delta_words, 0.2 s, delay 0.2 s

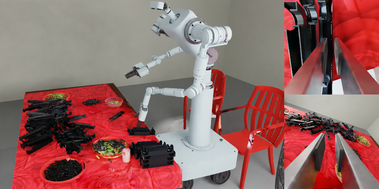R -127 628 2183, -88 35 -32, -43 -29 86, 18. L -28 931 1822, -26 97 -1, -2 0 100, 12. Camera 964, 0 34 94, 100 0 0

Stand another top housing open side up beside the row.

R right 0 close 1 L up 21 tipaway 0 close 1
